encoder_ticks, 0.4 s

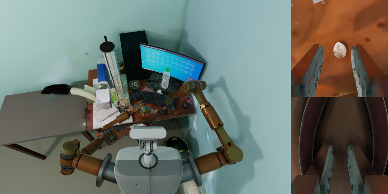R joints 30 93 -62 -70 -43 -32 139, 530 -194 14, 1 -1 -100, 98 19 0, 10. L joints 15 101 -47 -70 -23 102 -56, 500 43 41, 18 -2 -98, -14 -99 0, 20. Camera -165 -5 1384, 53 2 -85, -1 -100 -2
2390,3101,1338,1247,1555,1687,3629,10,2223,3201,1511,1257,1791,3207,1407,20

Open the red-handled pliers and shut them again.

2396,3105,1332,1231,1554,1699,3640,27,2223,3201,1511,1257,1791,3207,1407,20
